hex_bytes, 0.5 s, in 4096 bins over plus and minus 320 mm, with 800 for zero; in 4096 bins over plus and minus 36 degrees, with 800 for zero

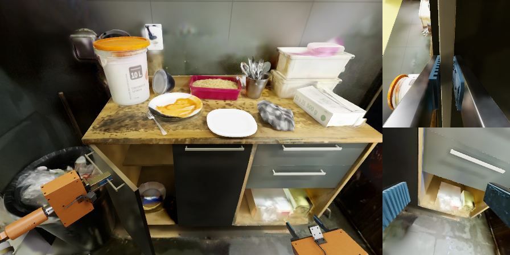R 395 643 323, 0 38 92, 95 -29 12, 88. L -288 506 410, 69 4 72, -2 100 -3, 11. Base. Camera 456, 0 58 81, 100 0 0

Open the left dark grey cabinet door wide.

8008008008008008000007D680675181C96C80EFFF800800800
